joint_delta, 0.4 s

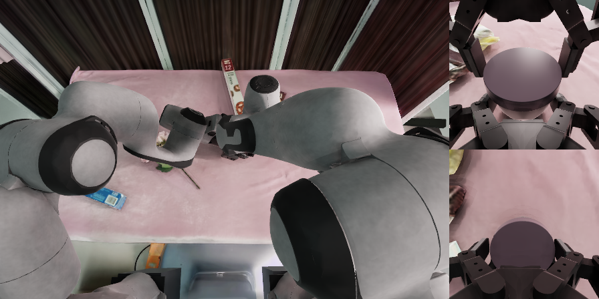R joints 23 15 -9 -136 8 151 63, 493 -132 67, 0 2 -100, -98 18 1, 85. L joints 3 42 -26 -115 -70 137 100, 494 -116 29, -14 -84 -53, -99 17 0, 68. Camera 119 -53 857, 40 2 -91, -2 -100 -3

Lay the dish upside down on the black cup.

R489412476470460443490500 L497499504497498503502517
